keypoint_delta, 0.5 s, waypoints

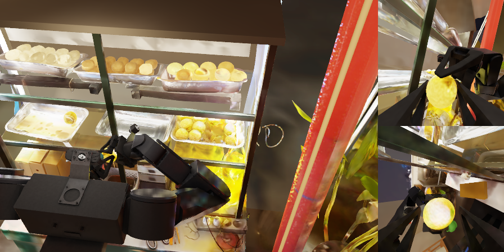R -285 946 852, -83 52 22, 55 83 10, 77. L -290 943 852, 73 -41 54, 49 -22 -84, 51. Camera 1036, 0 69 73, 100 0 0

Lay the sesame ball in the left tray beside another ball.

R558480468520522556552510550 L436504503498515524488503509
